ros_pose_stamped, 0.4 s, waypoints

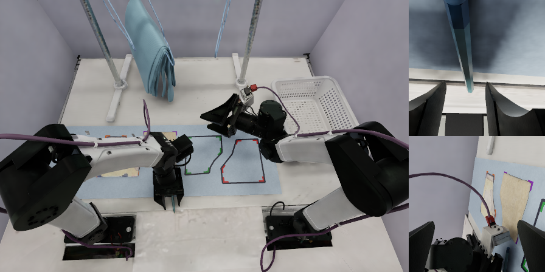R 315 -26 149, 48 86 -15, 16 -26 -95, 90. L 79 96 16, -33 -5 -94, 18 -98 -1, 41. Camera -10 7 692, 44 -3 -90, -1 -100 3
right_pose: {position: {x: 0.3153, y: -0.0258, z: 0.1486}, orientation: {x: -0.753, y: 0.092, z: -0.247, w: 0.603}}
right_gripper: {position: 0.0905}
left_pose: {position: {x: 0.0792, y: 0.0963, z: 0.0161}, orientation: {x: 0.982, y: 0.091, z: -0.166, w: 0.009}}
left_gripper: {position: 0.0406}

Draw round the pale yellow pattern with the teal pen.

right_pose: {position: {x: 0.3153, y: -0.0258, z: 0.1484}, orientation: {x: -0.753, y: 0.092, z: -0.247, w: 0.603}}
right_gripper: {position: 0.0912}
left_pose: {position: {x: 0.0823, y: 0.0935, z: 0.0131}, orientation: {x: 0.983, y: 0.089, z: -0.159, w: 0.016}}
left_gripper: {position: 0.0405}
